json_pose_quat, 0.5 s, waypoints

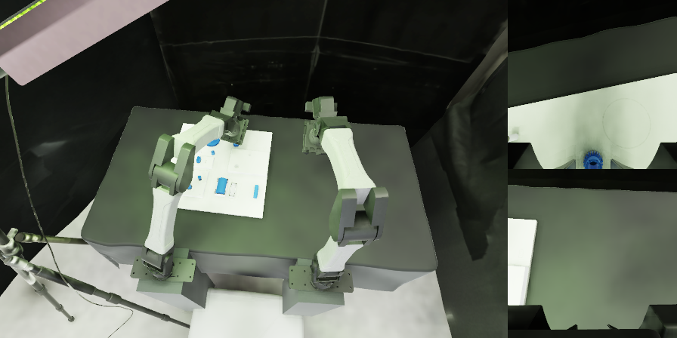R 378 -212 151, 50 0 -86, 0 -100 0, 32. L 493 66 32, 53 -15 -83, -27 -96 0, 38. Camera -170 -43 932, 52 3 -86, 6 -100 1
{"right": {"position": [0.378, -0.212, 0.151], "rotation": [0.001, -0.966, -0.002, -0.260], "gripper": 0.032}, "left": {"position": [0.493, 0.066, 0.032], "rotation": [0.040, 0.948, -0.131, 0.287], "gripper": 0.038}}

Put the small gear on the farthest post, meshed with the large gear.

{"right": {"rotation": [0.002, -0.966, -0.002, -0.260]}, "left": {"position": [0.494, 0.066, 0.035], "gripper": 0.000}}
